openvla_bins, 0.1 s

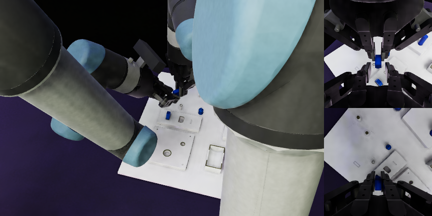R 50 -52 867, 1 67 74, 49 64 -59, 11. L 20 -36 859, 61 21 76, 50 64 -58, 28. Camera 713, 0 -67 -74

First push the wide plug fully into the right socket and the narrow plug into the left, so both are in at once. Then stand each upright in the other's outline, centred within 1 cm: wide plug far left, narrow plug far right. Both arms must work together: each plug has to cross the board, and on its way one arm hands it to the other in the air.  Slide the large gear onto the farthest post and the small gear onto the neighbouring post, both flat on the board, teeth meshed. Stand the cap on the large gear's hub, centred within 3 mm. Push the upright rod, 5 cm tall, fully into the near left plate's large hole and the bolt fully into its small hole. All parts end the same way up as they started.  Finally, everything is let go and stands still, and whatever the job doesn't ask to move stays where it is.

128 128 128 128 128 128 0 128 128 128 128 128 128 0
